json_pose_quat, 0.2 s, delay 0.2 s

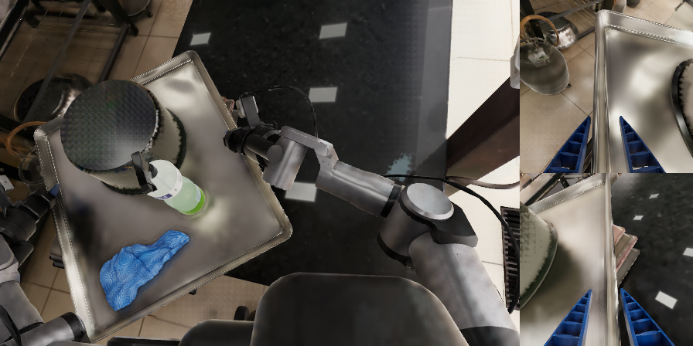R 527 197 147, 54 58 -61, 47 -81 -35, 35. L 355 725 143, 73 21 -65, 46 -85 25, 35. Camera 145 5 906, 32 14 -94, 4 -99 -14
{"right": {"position": [0.527, 0.197, 0.147], "rotation": [0.261, -0.883, -0.163, -0.354], "gripper": 0.035}, "left": {"position": [0.355, 0.725, 0.143], "rotation": [0.012, 0.867, 0.271, 0.419], "gripper": 0.035}}

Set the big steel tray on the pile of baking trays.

{"right": {"position": [0.508, 0.167, 0.195], "rotation": [0.253, -0.888, -0.158, -0.349], "gripper": 0.036}, "left": {"position": [0.320, 0.719, 0.192], "rotation": [0.011, 0.869, 0.275, 0.410], "gripper": 0.036}}
